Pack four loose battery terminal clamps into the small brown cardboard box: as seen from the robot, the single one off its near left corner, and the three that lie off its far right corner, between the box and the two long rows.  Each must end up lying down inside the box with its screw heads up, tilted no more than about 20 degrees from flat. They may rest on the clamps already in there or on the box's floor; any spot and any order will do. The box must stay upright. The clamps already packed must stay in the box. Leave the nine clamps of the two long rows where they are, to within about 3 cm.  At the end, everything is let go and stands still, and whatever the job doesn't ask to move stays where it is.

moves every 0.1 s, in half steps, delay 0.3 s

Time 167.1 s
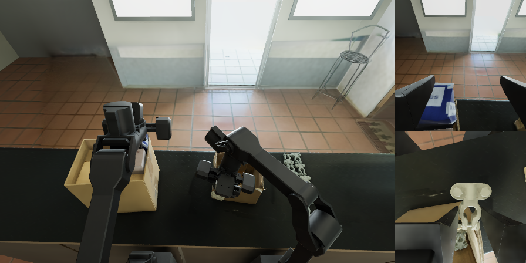C548 R519654329478597494405480524024 L458606362501537593600501499087

R526452564521490515490
R511474531511494507490
R504490511
hold
hold
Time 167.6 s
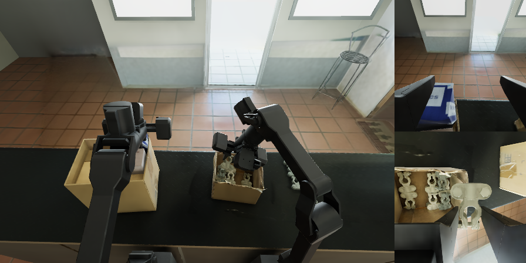C548 R526642346462592508408462511024 L458606362501537593600501499087

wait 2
R499518504
R498562508493502494490
R500614508485502486490
R503640503482500481490
R508634492483500484490
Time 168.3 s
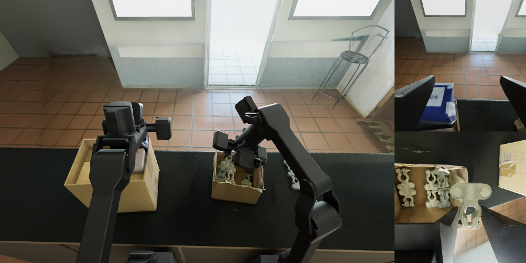C548 R525644346462592508408462511024 L458606362501537593600501499087

R507592487490500489490
R504540493497500495490
R500508498
hold
hold
